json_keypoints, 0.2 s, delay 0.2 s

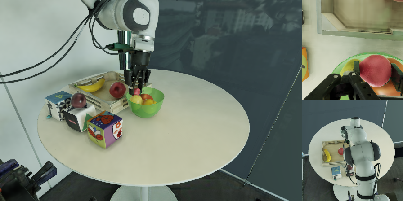R 629 -26 87, -21 1 -98, 98 -4 -21, 48. Camera 156 -412 387, 73 48 -49, 56 -83 3
{"arm": {"points": [654.6, -27.5, 204.1, 596.0, -24.9, 94.0, 662.7, -27.5, 79.6]}}

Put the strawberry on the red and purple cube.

{"arm": {"points": [628.9, -30.2, 248.1, 594.8, -30.2, 132.2, 622.3, -29.1, 127.5]}}
